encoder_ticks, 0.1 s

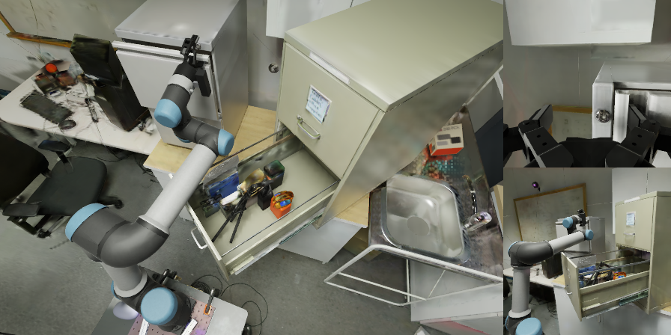R joints -188 -78 70 -182 -76 92, 720 95 681, 98 10 16, 16 2 -99, 85. Camera 20 -354 1150, 53 20 -82, 35 -94 0
-91,1165,2845,-23,1181,3100,85

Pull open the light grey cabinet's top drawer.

-98,1133,2879,-31,1188,3102,85
